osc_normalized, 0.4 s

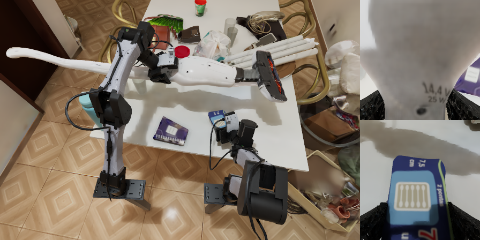R 296 -212 51, 78 29 -56, 35 -94 1, 76. L 436 44 229, 10 -58 -81, -99 5 -15, 68. Camera -138 -39 838, 50 3 -86, 5 -100 -1

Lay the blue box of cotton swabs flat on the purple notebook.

[-0.029, 0.279, 0.016, 0.003, 0.008, 0.288, -0.58, -0.001, -0.003, 0.002, 0.004, -0.003, 0.000, 0.42]
